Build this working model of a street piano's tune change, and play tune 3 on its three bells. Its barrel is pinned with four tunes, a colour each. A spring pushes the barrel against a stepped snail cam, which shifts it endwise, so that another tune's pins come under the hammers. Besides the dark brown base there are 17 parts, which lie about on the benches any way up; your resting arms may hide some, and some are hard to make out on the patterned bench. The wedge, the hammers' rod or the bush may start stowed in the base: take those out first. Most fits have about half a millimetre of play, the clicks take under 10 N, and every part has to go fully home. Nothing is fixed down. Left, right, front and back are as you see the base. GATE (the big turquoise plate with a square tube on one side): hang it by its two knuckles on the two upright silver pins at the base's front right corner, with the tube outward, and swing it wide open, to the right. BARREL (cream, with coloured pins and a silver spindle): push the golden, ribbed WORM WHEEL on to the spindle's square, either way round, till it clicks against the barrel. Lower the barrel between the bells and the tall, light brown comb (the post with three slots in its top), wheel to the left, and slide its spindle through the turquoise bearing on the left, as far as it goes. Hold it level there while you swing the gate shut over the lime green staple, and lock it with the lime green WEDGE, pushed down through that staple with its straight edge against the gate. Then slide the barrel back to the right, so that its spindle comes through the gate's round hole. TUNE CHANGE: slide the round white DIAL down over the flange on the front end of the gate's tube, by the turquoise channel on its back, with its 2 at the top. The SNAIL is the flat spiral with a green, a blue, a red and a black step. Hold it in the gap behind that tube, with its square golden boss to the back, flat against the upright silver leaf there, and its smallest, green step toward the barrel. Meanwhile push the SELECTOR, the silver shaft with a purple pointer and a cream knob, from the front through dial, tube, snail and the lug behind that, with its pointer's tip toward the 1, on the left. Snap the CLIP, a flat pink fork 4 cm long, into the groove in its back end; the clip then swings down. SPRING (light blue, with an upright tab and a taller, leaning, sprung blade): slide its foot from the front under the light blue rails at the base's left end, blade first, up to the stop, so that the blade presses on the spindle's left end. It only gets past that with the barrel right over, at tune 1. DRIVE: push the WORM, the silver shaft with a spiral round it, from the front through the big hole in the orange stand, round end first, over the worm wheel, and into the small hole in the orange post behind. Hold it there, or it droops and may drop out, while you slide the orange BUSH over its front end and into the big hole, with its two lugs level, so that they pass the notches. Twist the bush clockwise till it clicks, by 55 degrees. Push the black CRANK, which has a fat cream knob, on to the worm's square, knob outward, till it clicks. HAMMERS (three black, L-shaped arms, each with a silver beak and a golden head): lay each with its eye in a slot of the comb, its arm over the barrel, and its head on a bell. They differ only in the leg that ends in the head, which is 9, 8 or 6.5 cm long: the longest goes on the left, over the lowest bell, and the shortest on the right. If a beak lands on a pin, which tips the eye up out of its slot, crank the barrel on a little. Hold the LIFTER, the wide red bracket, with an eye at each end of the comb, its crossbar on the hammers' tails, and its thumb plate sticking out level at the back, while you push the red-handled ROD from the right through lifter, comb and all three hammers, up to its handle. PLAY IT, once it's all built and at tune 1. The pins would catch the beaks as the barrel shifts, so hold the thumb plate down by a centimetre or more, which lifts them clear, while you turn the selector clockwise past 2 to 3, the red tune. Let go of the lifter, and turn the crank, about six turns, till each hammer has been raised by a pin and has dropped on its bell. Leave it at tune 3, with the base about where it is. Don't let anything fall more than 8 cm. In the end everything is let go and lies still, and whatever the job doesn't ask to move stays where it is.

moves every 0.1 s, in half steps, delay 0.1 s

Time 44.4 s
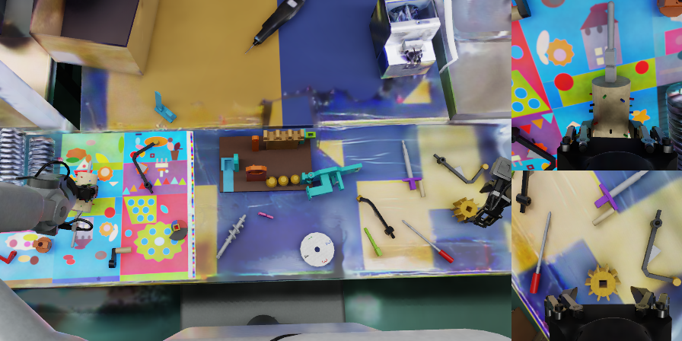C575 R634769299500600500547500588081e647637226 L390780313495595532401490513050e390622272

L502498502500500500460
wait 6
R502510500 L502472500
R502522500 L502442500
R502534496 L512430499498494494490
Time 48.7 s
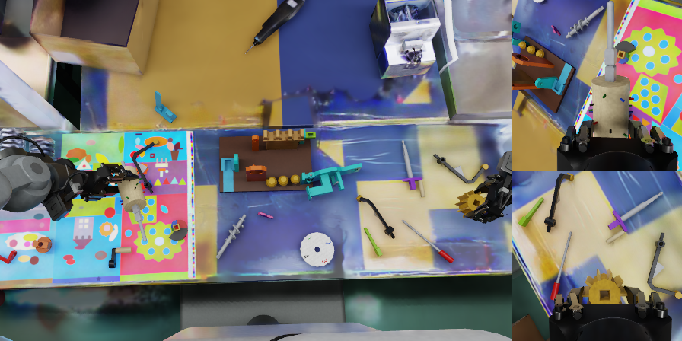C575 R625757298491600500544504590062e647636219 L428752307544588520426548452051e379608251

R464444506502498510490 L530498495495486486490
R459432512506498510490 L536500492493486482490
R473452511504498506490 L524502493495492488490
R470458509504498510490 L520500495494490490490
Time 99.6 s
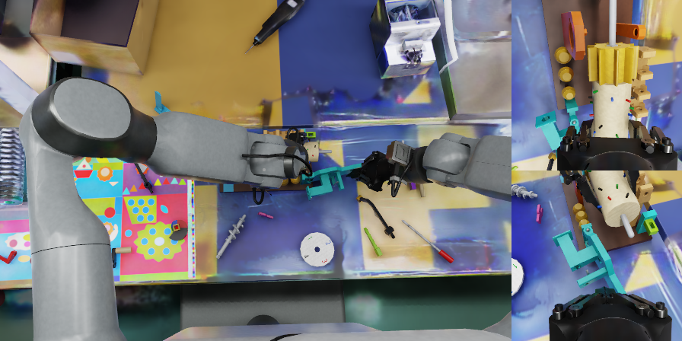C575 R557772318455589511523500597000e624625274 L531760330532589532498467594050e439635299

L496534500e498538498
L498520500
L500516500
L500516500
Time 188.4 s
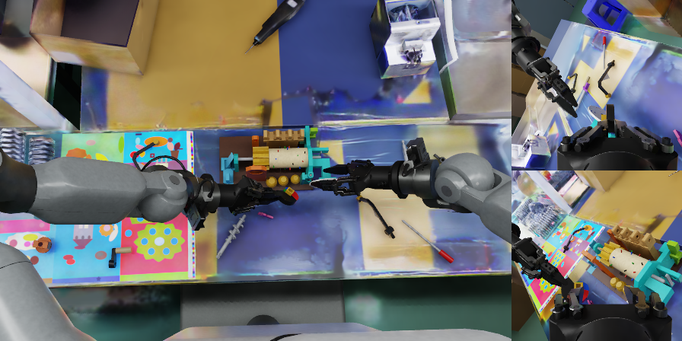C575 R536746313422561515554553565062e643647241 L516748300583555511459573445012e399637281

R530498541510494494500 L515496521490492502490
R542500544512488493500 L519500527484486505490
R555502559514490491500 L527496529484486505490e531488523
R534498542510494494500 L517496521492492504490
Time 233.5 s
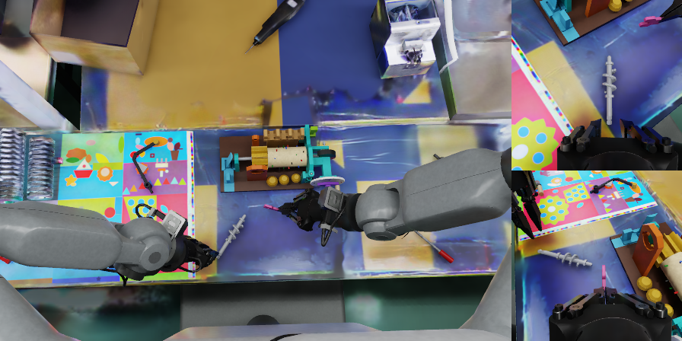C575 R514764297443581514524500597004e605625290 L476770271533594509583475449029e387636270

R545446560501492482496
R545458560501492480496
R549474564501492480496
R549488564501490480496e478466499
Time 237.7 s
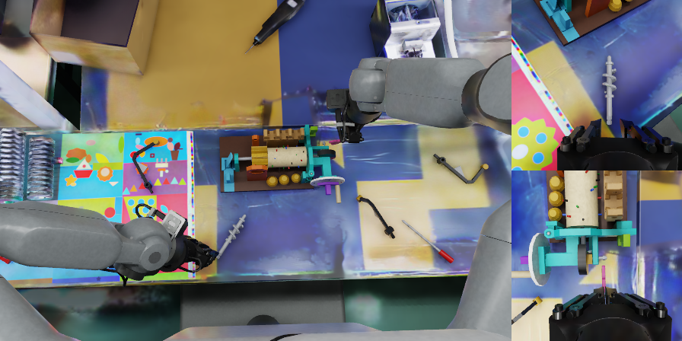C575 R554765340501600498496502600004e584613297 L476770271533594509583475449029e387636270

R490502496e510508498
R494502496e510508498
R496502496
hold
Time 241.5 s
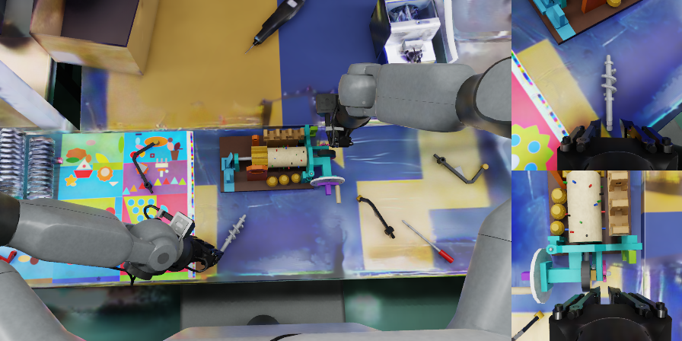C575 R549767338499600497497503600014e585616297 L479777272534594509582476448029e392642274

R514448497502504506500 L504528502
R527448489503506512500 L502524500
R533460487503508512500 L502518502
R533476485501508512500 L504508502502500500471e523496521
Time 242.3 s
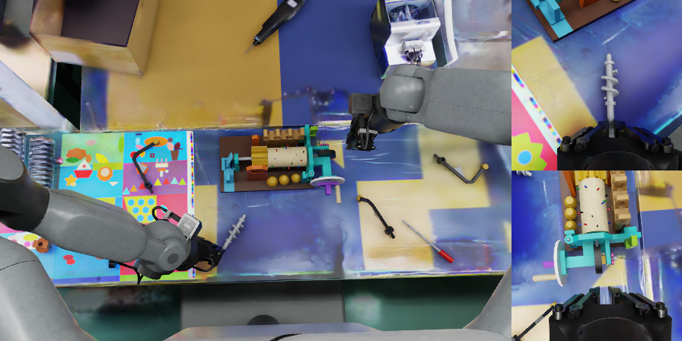C575 R555756333485599500503500600015e602608288 L481783272533594510582476448010e401643282

R514496495502504504500 L498500500500500500491
R512498493500502504500 Le519488515
R512496495502502504500 Le523486519
R512498495
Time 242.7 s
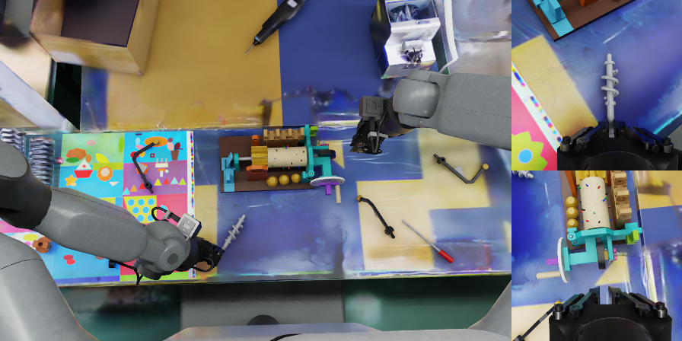C575 R558756331482598501505500600015e606608285 L480783272533594510582477448010e402643283

R512498495500502504500
R510498496
R510498498
R504498502 Le516492511
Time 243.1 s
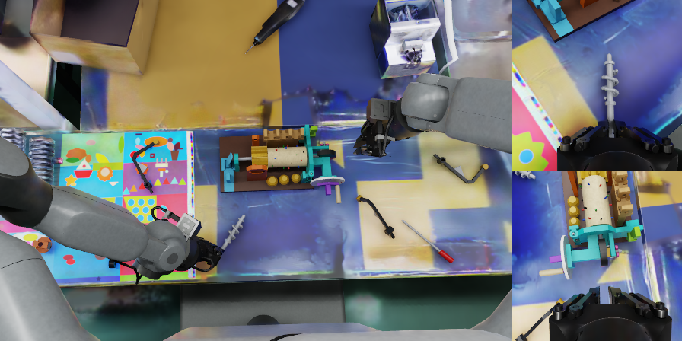C575 R559756330479598501506500600015e609608283 L480783272533594510582477448010e403642283

Le514492511
hold
hold
hold
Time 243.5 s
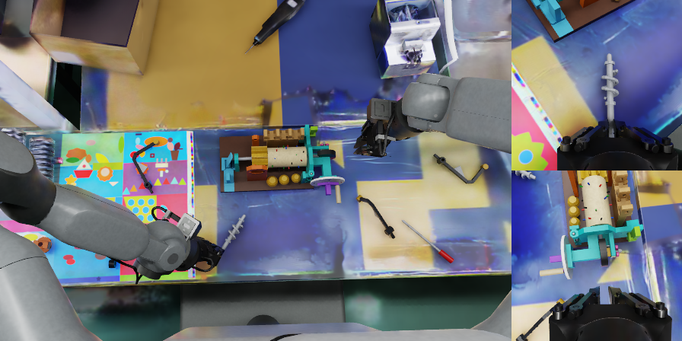C575 R559756330479598501506500600015e609608283 L480783272533594510582477448010e404641285

hold
hold
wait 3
R523494483503506512500 L500476500
R546490466505512524500 L500454500
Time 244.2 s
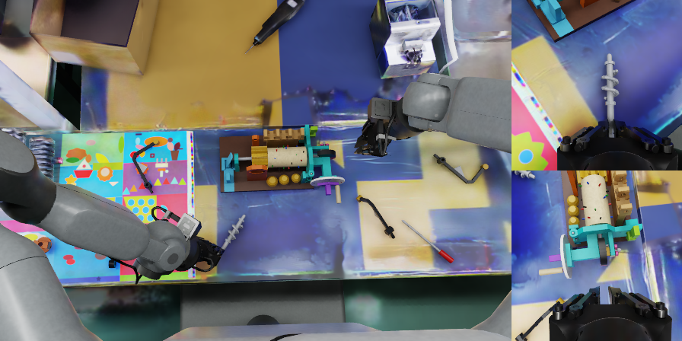C575 R560755330478597502506499600015e611608281 L480782272533594510582477448010e404640285

R554494462501516522500 L502456500
R552494464503516522500 L508450502498494494491
R552488462505514526500 L514436507496488490491
R552494462503514522500 L516442507496490492491
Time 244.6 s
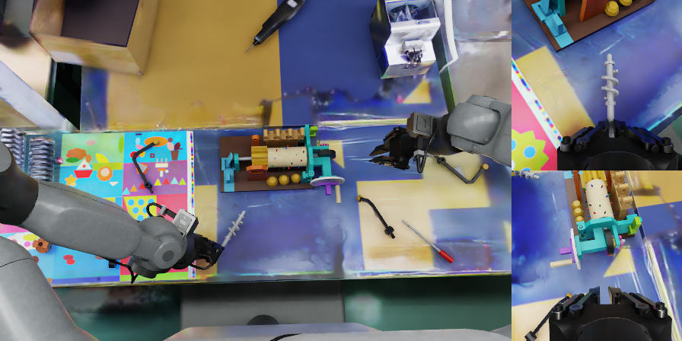C575 R569753324462592507514498599015e625610268 L481772273535593510583474451010e400633282

R550492466503516524500 L526452511497488486491
R550488462505516528500 L531456515497480482491
R552494468503516522500 L523468515497482486492
R549494470503516522500 L527478513497484484491
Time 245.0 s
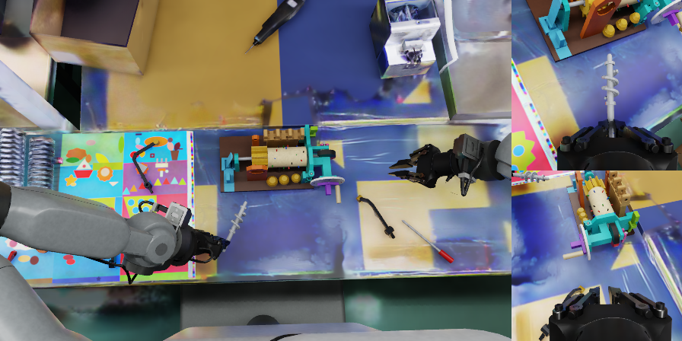C575 R579751316448584513522499597015e638616250 L486763276543590512585465462010e394629277

R553488468505516526500 L529484519495480482491
R549494470503514522500e539570386 L523492515495484486491
R524498491503510512500e523554427 L527494519497480484491
R500494510504506506500 L533494522495474478491
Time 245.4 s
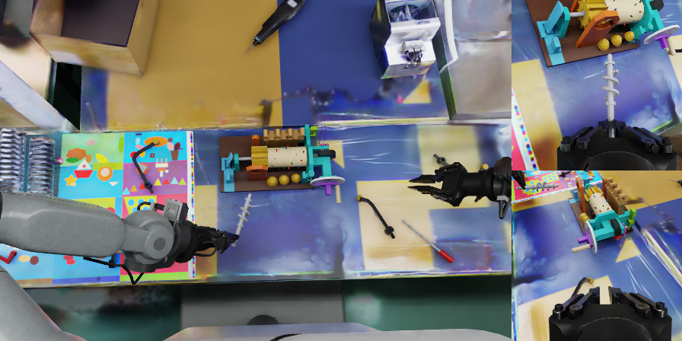C575 R588750309438576518530501595015e645625232 L491759279551584515585453474010e390632273

R498496506 L535496520493474476491
L535498524493474476491
Re503514486 L533496522493474478491
Re503516484 L525498517495478484491
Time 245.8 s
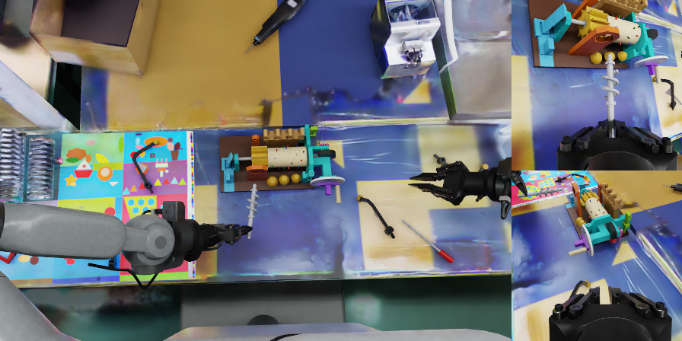C575 R588750310437575520531501595015e646627229 L499758284562575523578438492010e388639270

R498496504 L523498513497484486491
L514498509498492492491e513502515
L504506508498496496491e519494523
L502510510
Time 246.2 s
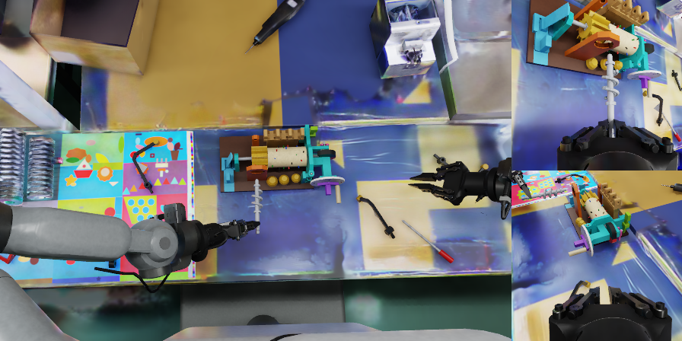C575 R588750310437575520531501595015e646629228 L503757286566570527573431502010e388643270

L498514510500498500492
L502510506500496498492
L504508506e517500517
L504508506e521494523
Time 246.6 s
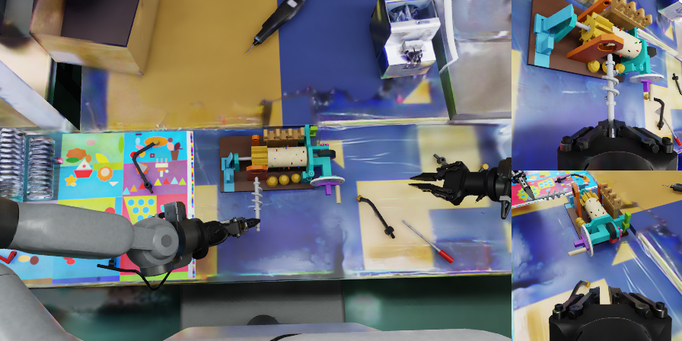C575 R588750310437575520531501595015e646629227 L503759288566570528572431503010e390643273

Re502508492 L500508508500500500491
Re502508492 L500508508
L500506504
Le508498508
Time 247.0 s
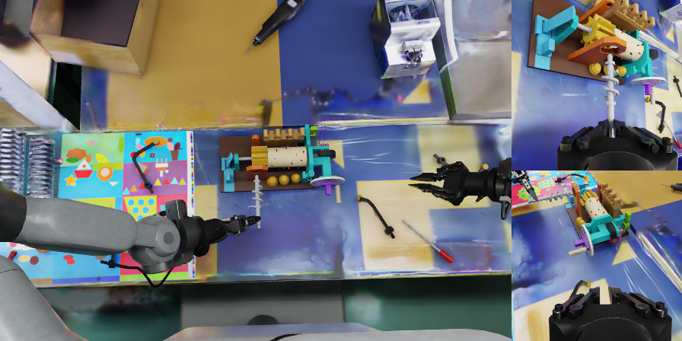C575 R588750310437575520531501595015e647630227 L503760290566569529572430503010e393643275

Le508498506
hold
hold
hold
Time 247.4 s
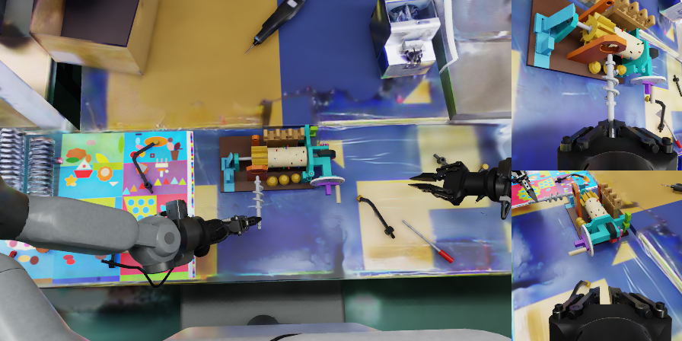C575 R588750310437575520531501595015e647630227 L503760289566569528572430504010e394643276

L500500502502498498492
hold
hold
Le506498506
Le506498506
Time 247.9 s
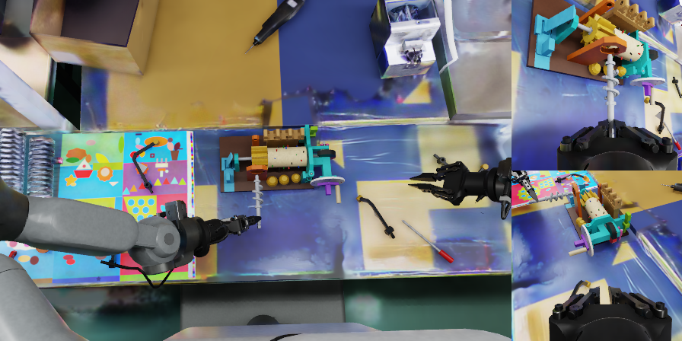C575 R588750310437575520531501595015e647630227 L503760289566569529571430504010e394643276

hold
hold
hold
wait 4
L500500502
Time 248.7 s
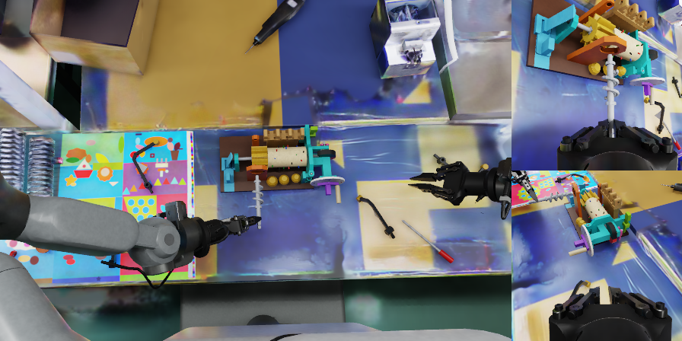C575 R588750310437575520531501595015e647630227 L503760290567569530571430504010e394643276

L502498502500498498491
hold
Le506498506
Le506496506
hold
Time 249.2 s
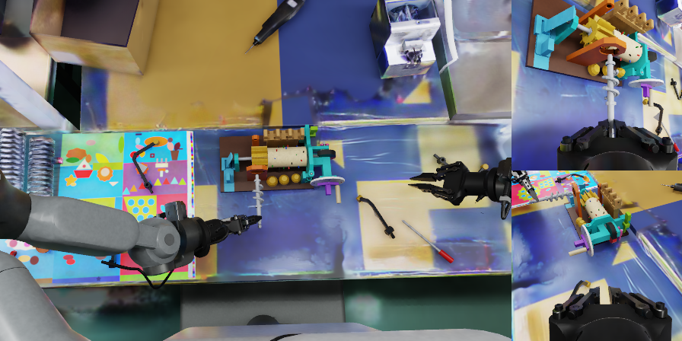C575 R588750310437575520531501595015e647630227 L504760290567568530570429504010e395642277

hold
hold
L500500510
L499502520
L499500528502500502491
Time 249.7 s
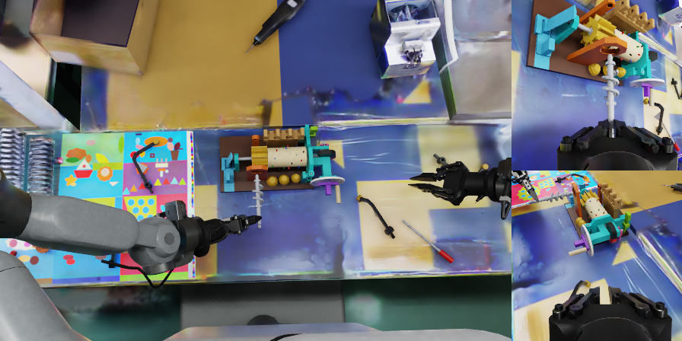C575 R588750310437575520531501595015e647630227 L503760291567568530570429504010e395642277

L499498528
L501498526
L501500528e513490513
L501498528e513490513
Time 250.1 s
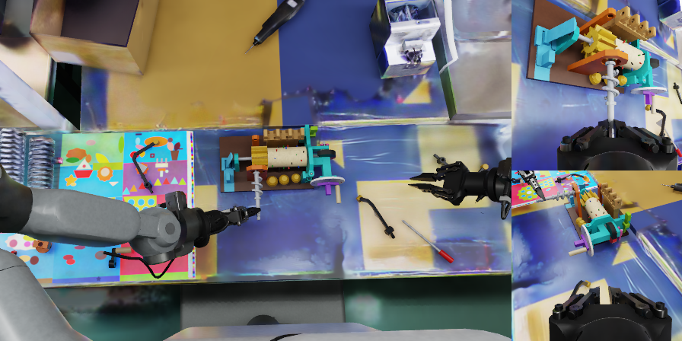C575 R588750310437575520531501595015e647630227 L503760296566569530571430504010e396641278

L497500526
L497502516
L501500516
L501498516
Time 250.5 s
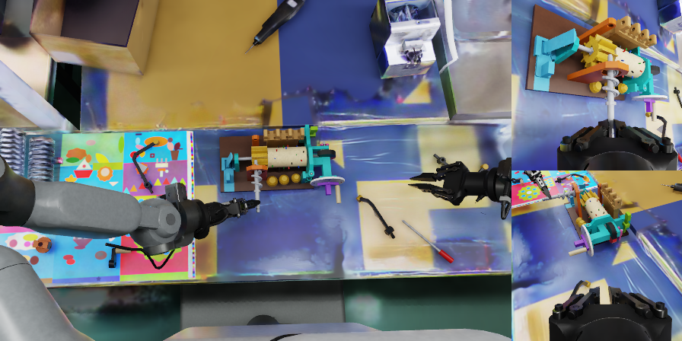C575 R588750310437575520531501595015e647630227 L503761299566569530571430504010e397640279

L501498518
L501498512
L502498510
L502498510
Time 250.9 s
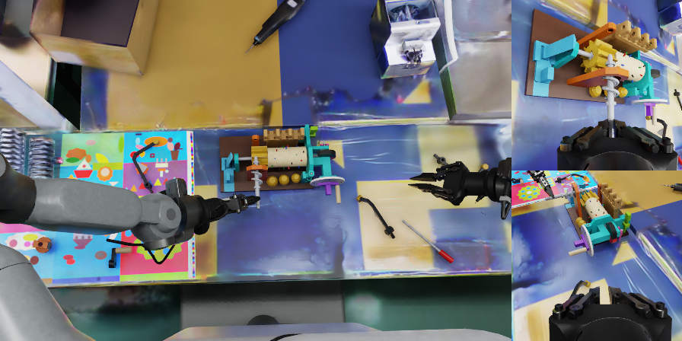C575 R588750310437575520531501595015e647630227 L503761302566569530571430504010e398640280

L501498514
L501498514
L501498514
L502498508
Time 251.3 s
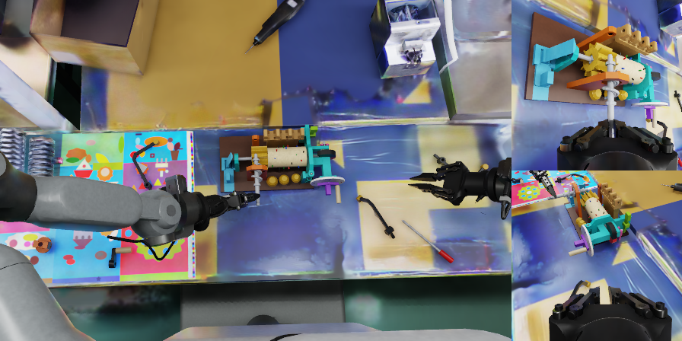C575 R588750310437575520531501595015e647630227 L503761303566569530571430504010e398639280

L502498504
L502498502
L502498502
L502498502
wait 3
L500500508
L499500514
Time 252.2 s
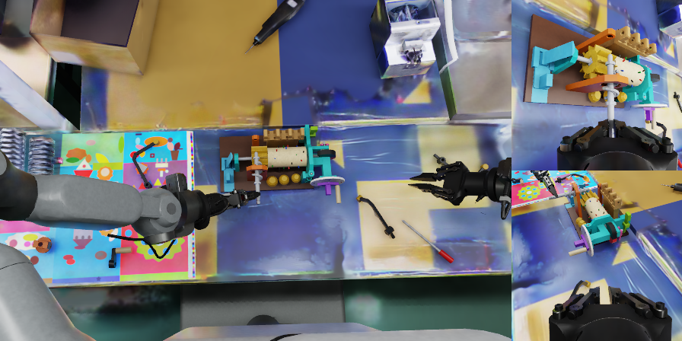C575 R588750310437575520531501595015e647630227 L503761304566568530571430504010e398639280

L499500520
L499500518
L499500512
L500500510
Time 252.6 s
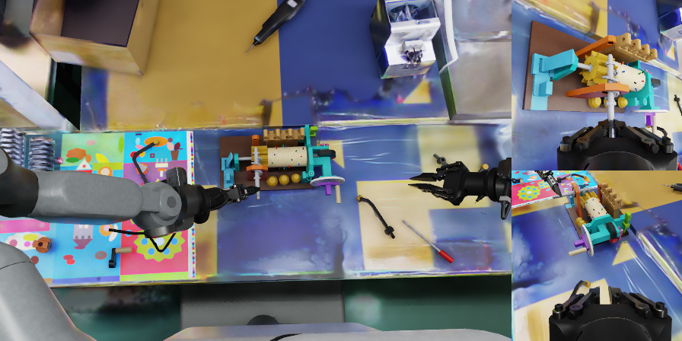C575 R588750310437575520531501595015e647630227 L503761308566568530571430504010e399639281

L500500510e494506494
L499500512e492506494
L499500512
L498502510
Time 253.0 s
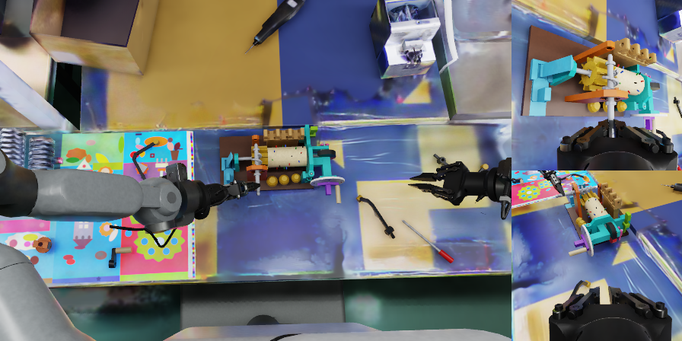C575 R588750310437575520531501595015e647630227 L503760310566568530571430504010e398639280

L498502508
L500502506
hold
hold
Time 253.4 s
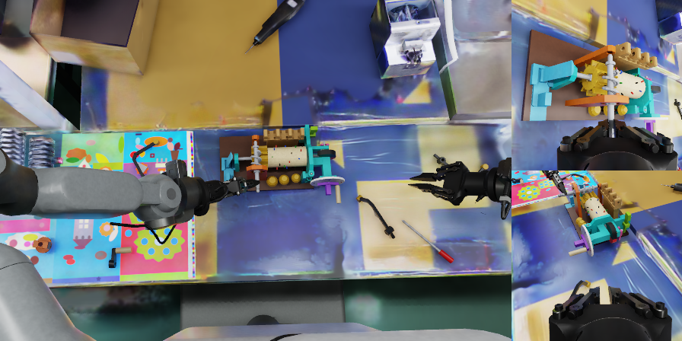C575 R588750310437575520531501595015e647630227 L502760311566568531571430504010e398640280

hold
hold
hold
L500502498
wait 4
L500502506
L500502510
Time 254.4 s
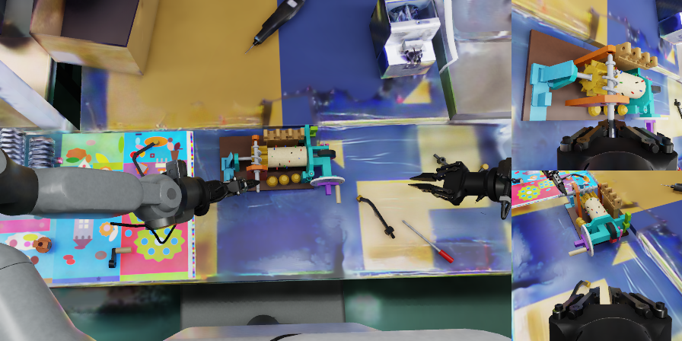C575 R588750310437575520531501595015e647630227 L503761311566568530571430504010e398640280

L499500514
L497500514502498500491
L497500512
L497500514
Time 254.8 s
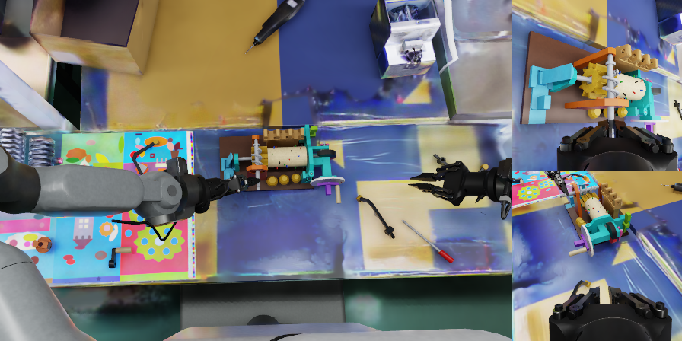C575 R588750310437575520531501595015e647630227 L503761313566568531571429504010e399640281

L499500512
L500500510
L500500510
L500502510e494508496
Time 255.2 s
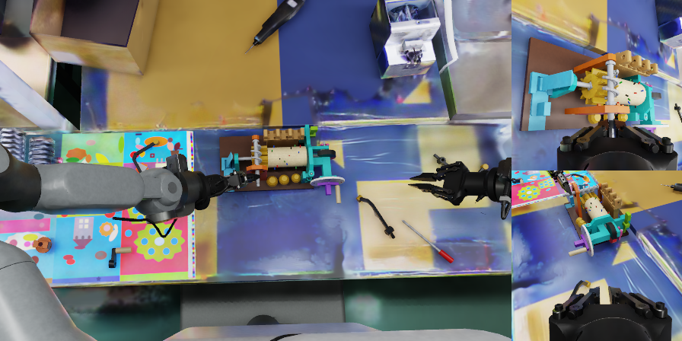C575 R588750310437575520531501595015e647630227 L503761315566568531571430504010e399640281

L500502510502498502491e494508494
L498500508
L496498508
L496498508
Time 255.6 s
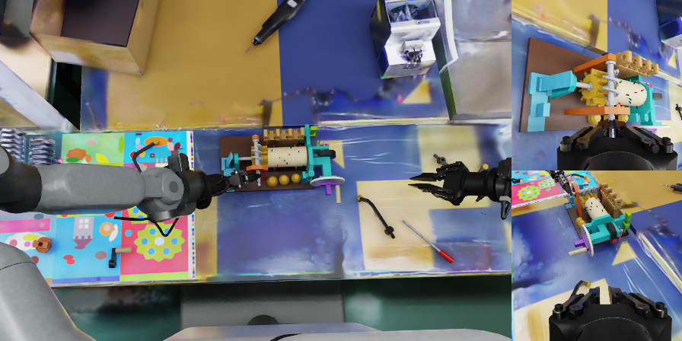C575 R588750310437575520531501595015e647630227 L503761315566569531571430504010e399641280

L496498508
L496498508
L496498508
L496498508
L498498508
L498498506
L498500506
L498500506
L498500506
L498500506
L498500506
L498500506
L498500506
R470496493506494498500 L496502506502500500491
R443490485510488494500 L496504504506502502491
R435484481510484494500e491454530 L496506504508502502491
R437482483510484496500e491456532 L496504504504502500514
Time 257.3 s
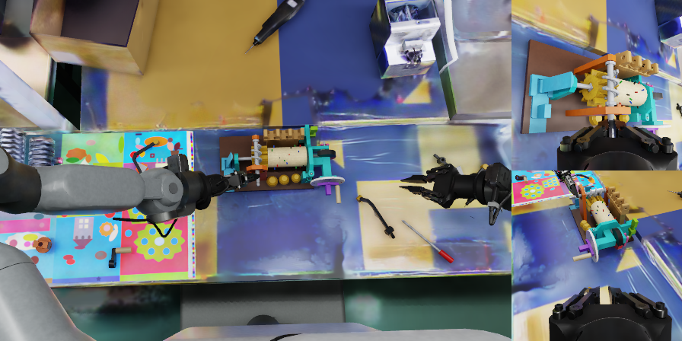C575 R581749308437575521527495596015e646627228 L503761315565568532572430501010e398641280

R435488477510484496500 L498502504502500500512
R443492475508486496500 L498502502500500500509
R443490477510486498500 L493496488
R437486481514484499500 L483486483
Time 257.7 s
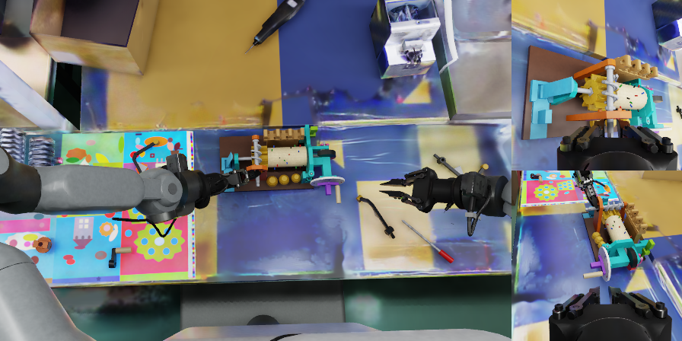C575 R569746305437575521517487598015e645622232 L502761317565568534572430500020e398641280

R443486483512488501500e495490514 L483484481
R439486483512488503500e497498512 L469482475500508504517
R437490477512484503500 L452478466500514506517
R441490479510486504500 L454482466498510504511
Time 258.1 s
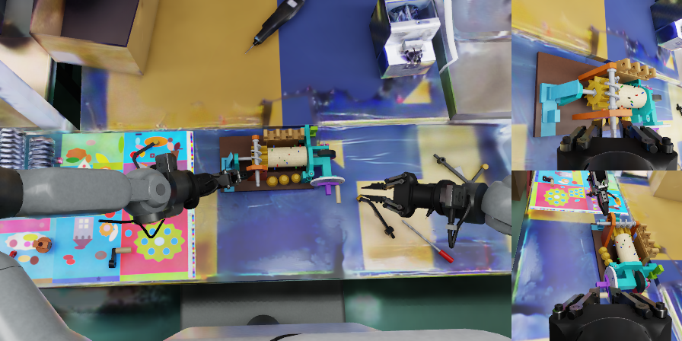C575 R557743302435573522507477597015e645622233 L495757315565569533573432497030e394636277

R441490481512488505500 L454494466500516506500
R435488481514488507500 L446504461502526510500
R435488477512488507500e500518510 L441508469503522512500
R465496482506492504500e500512506 L439510473503522512500
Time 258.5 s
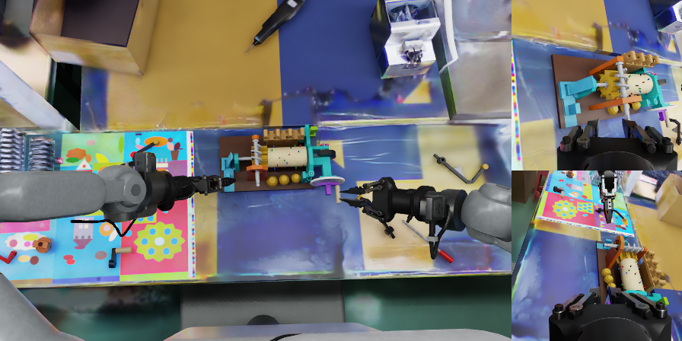C575 R544740299430568523499467595015e645625233 L484756311564572527576437486037e389629272

R488500491 L437510467501526512500
L439510473501522512500
L439508471501522512500
L435508467501524512500
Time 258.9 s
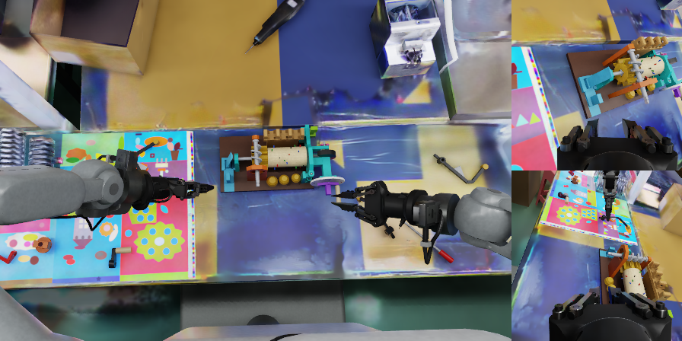C575 R541740298429567522497466594015e645627234 L471757307562576520578445470037e387624269

L439510473502520510500
L439510471502522510500
L433510467501524512500
L437508473501520512500e489486483
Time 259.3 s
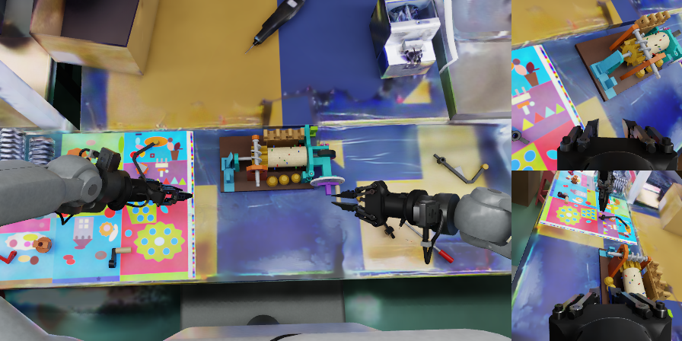C575 R541740298429567522497466594015e645627234 L458758303558580513576452455037e386619266

L437508471501522512500e489488483
L435508469503524512500
L439508473501520512500
L439508471501522512500
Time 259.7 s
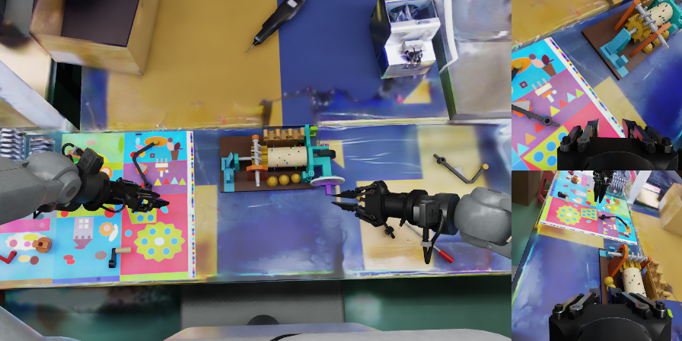C575 R541740298429567522497466594015e645626234 L445759299553585507571461442037e385616264

L433508469503524514500
L439508471501520512500
L441508471501522512500
L433508471501524514500
